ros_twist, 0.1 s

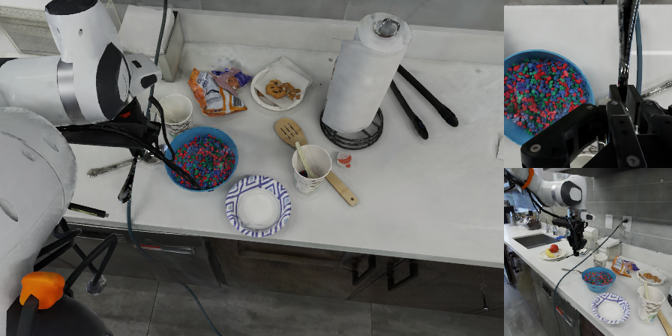R 565 45 171, -10 -1 -99, 10 100 -2, 13. Camera 167 -207 873, 46 2 -89, 2 -100 -1

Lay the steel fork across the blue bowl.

twist: {linear: {x: -0.003, y: -0.088, z: 0.006}, angular: {x: -0.03, y: 0.04, z: -0.15}}
gripper: {position: 0.000}
